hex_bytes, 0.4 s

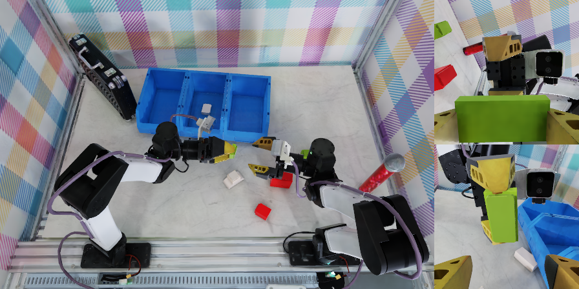R 89 769 404, -96 6 26, 24 -23 94, 59. L 22 760 411, 100 1 -6, -1 -96 -30, 62. Camera 950, -2 87 50, 100 2 0

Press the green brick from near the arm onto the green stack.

80E7F888680383180F60D83F82486978F87E786C5F
